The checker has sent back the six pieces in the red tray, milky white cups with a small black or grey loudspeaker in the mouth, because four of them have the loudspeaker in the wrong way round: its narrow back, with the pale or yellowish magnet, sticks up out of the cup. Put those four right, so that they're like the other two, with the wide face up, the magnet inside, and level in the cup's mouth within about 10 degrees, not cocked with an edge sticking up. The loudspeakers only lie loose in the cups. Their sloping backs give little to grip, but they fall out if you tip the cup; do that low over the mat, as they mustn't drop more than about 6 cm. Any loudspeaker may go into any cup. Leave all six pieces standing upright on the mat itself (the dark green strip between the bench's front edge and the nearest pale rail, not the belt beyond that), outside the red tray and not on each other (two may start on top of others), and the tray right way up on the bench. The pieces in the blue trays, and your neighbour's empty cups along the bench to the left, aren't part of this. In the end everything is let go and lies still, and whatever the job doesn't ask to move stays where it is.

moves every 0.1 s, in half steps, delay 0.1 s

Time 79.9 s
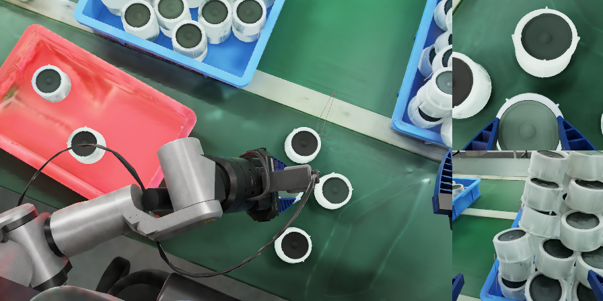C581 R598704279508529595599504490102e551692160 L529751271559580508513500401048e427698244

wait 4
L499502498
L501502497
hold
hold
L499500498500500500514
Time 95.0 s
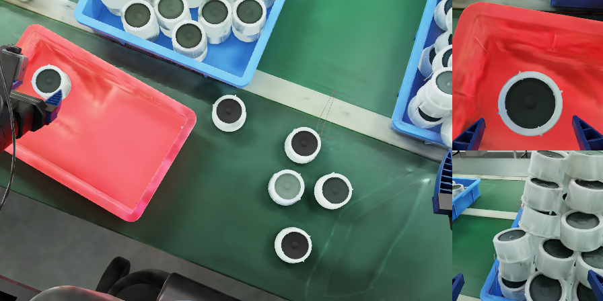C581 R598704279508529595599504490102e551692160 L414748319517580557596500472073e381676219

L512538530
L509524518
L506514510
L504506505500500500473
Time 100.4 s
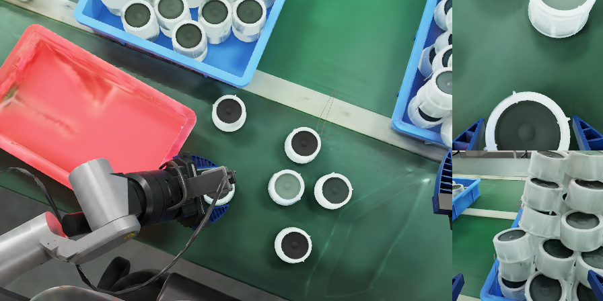C581 R598704279508529595599504490102e551692160 L497756272557580517528500404073e400692228

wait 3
L497490499
L492482497
L482470498
L478460498
L469444508500500496500
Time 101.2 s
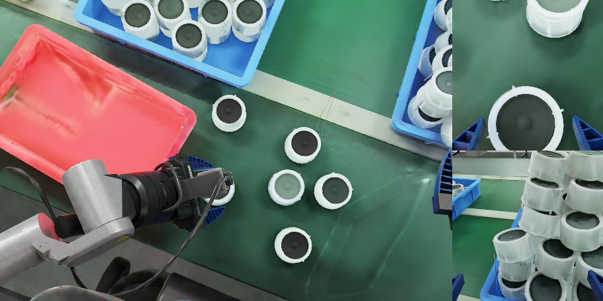C581 R598704279508529595599504490102e551692160 L495752271557580517527500404073e397690228

L460434518502500493500
L453434529503498492500
L454434531505498490500
L463452525503500492500
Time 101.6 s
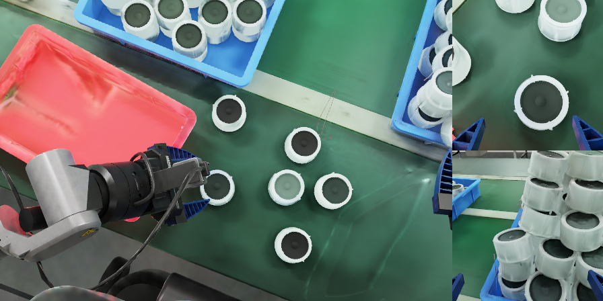C581 R598704279508529595599504490102e551692160 L487739274562577517528500404073e388683229

L473470519
L489484511e491492499
L498494505e500500494
hold
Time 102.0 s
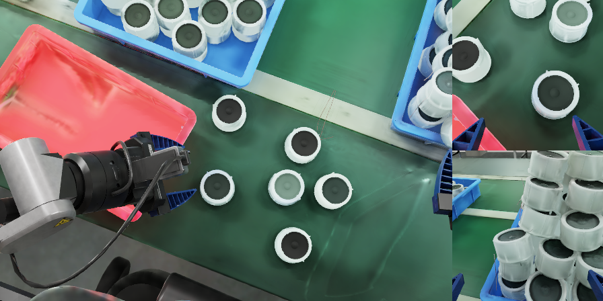C581 R598704279508529595599504490102e551692160 L483733277563575518527500404073e383678231

hold
hold
hold
hold
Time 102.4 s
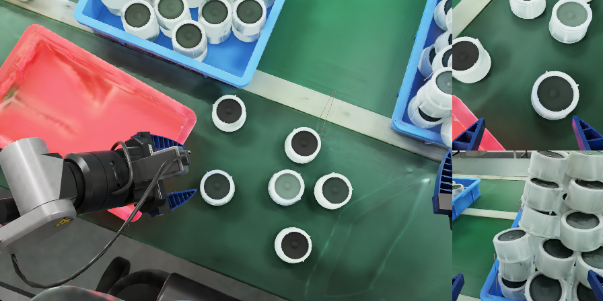C581 R598704279508529595599504490102e551692160 L483733277563575518527500404073e383678230

hold
hold
hold
hold
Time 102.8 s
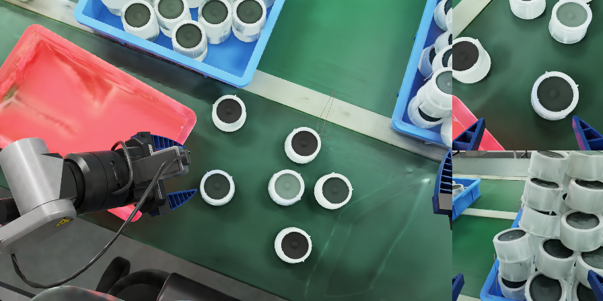C581 R598704279508529595599504490102e551692160 L483733277563575518527500404073e383678230

hold
hold
hold
hold
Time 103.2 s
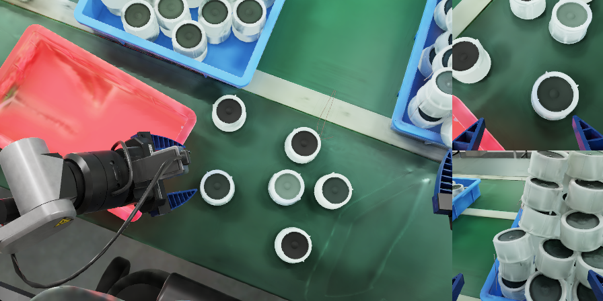C581 R598704279508529595599504490102e551692160 L483733277564575518527500404073e383678230

done
